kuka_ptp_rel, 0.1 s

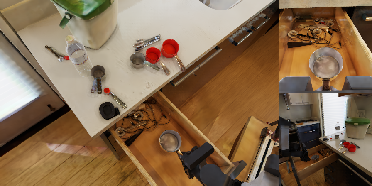R joints 16 125 19 71 19 12, 333 49 -90, 84 -10 -53, -10 -99 2, 15. Camera 370 238 615, 34 -30 -89, -64 -77 1

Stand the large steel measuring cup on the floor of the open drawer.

PTP_REL {A1 0.09, A2 0.97, A3 0.17, A4 0.74, A5 0.11, A6 0.06}
GRIP(0.0)
